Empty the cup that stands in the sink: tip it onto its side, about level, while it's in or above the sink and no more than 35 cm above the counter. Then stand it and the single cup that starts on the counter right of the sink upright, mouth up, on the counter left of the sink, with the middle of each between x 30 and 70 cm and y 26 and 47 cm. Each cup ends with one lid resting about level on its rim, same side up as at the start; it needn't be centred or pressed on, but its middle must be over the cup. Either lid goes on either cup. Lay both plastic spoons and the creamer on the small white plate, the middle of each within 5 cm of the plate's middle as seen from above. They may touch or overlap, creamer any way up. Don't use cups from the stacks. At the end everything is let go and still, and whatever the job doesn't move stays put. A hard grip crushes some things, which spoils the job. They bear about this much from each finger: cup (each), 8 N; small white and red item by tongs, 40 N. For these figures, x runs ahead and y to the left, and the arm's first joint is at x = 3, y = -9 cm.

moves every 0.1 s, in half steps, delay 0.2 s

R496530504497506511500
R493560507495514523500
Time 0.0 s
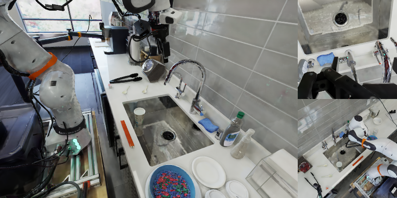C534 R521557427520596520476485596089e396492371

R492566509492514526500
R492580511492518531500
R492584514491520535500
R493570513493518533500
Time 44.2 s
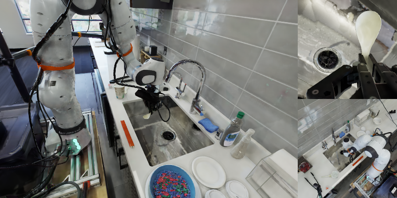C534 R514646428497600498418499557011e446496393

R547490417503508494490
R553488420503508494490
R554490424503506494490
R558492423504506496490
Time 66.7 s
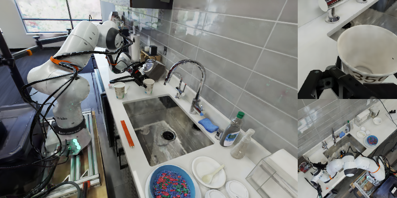C534 R510644515577547457452500413078e440539451

R499494496
R499494496
R497496497
R497498497
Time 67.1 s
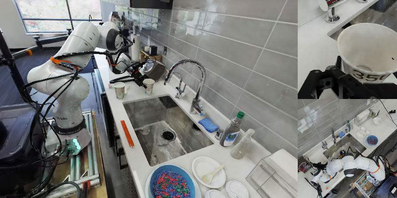C534 R510644515577546457451500413079e440540451

R497498497
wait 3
R496510499500500503510
R493522499500500503510
R489530500500500503507
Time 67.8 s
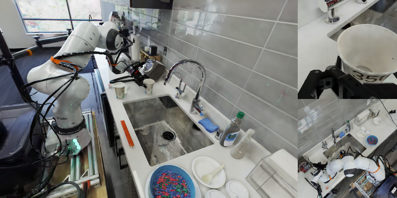C534 R510644515577546456451500413082e440540451

R487538502
R475534512
R463526520
R447514535
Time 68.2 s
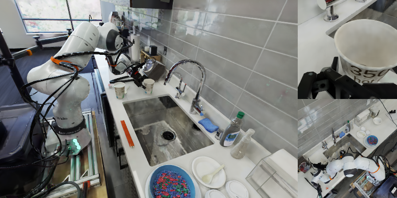C534 R509647515577546456451500413089e439541452

R430506543
R420490545501504504500
R417478545503506506500
R426472539503508506500
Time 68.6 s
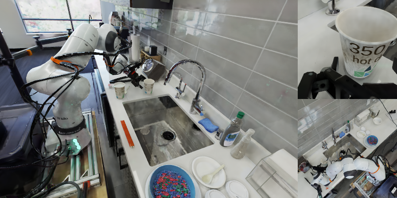C534 R500647520578546457452500412089e436543454

R444478518509518517500
R459490499513526527500
R473500482519532532500
R481500473522536535500
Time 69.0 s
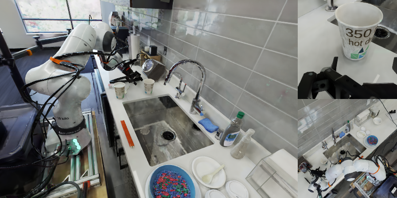C534 R489643524573551455447501415089e433542454

R481498473524538535500
R477496478529538534500
R472498483533536532500
R467498485534536531500
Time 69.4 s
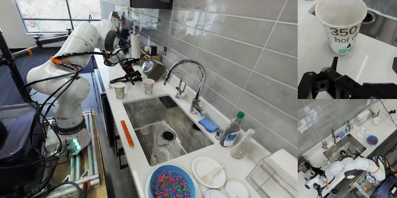C534 R487643520555565448431500427089e438539452

R466498483534536528500
R464496482534538525500
R462494485534538522460
R460494486536538521460
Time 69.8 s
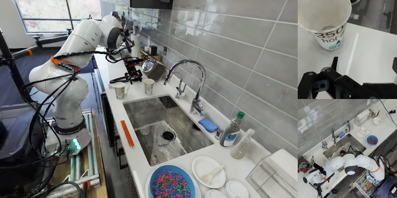C534 R483643519535579450419500442089e443534447

R460492489536538518464
R459490491537540517474
R459488493537542514484
R459486493536542512494
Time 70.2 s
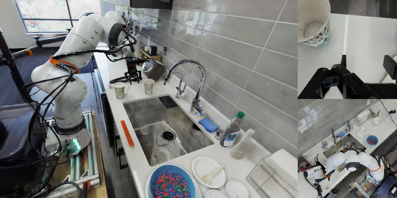C534 R478644519518589458409500459054e447528442

R459484496535542509500
R458484498535542507500
R456484502534544505500
R456482502535544504500
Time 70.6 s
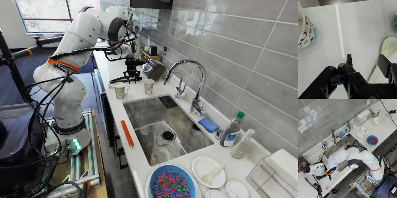C534 R473643520506595471402500480048e449522436

R458482503533542501500
R462480502528538500500
R469482500525532500500
R475482500521528498500
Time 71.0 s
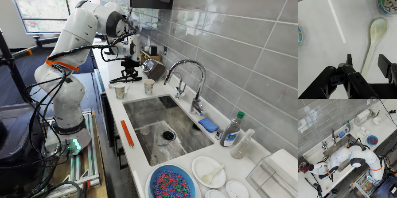C534 R467642523500599485400500500048e448516432

R479484499518524498500
R482484499517522500500
R483484500517520500500
R483484500516520498500
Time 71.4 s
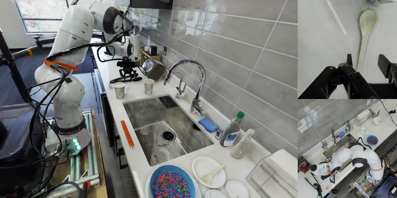C534 R463641525500600493401501513048e446513430

R487486499513514498500
R490486496510510498500
R494488494508506500500
R497488494506504500500
